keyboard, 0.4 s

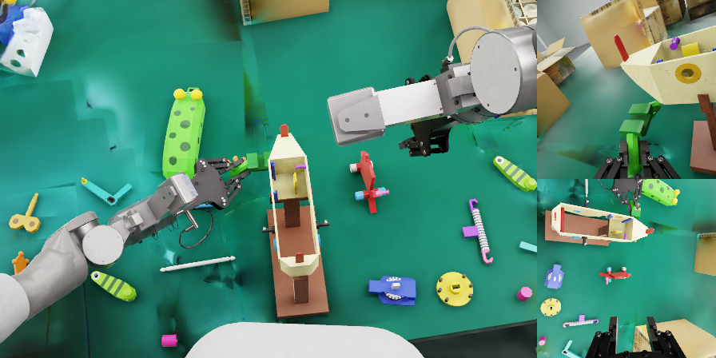R 128 639 417, -24 90 36, -16 -41 90, 34. L -101 911 518, 82 16 56, 47 39 -79, 15. Camera 1010, -5 88 48, 100 6 0

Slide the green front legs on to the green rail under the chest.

L> d37 r4 s4 x15
